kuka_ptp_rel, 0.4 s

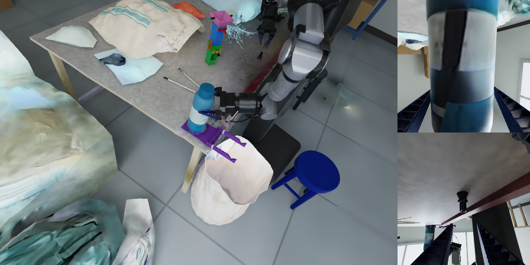R joints -37 -49 40 -66 -103 90 -29, 237 -194 85, -42 56 -72, -81 -59 2, 43. L joints 47 70 -37 -101 -76 78 104, 101 600 172, 74 60 -29, -63 78 -1, 101. Camera -246 1158 868, 29 -51 -81, -72 -67 17

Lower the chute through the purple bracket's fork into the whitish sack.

R: GRIP(42.3)
L: PTP_REL {A1 4.27, A2 -0.85, A3 -1.60, A4 -3.15, A5 -3.24, A6 4.46, A7 0.57}
L: GRIP(102.1)
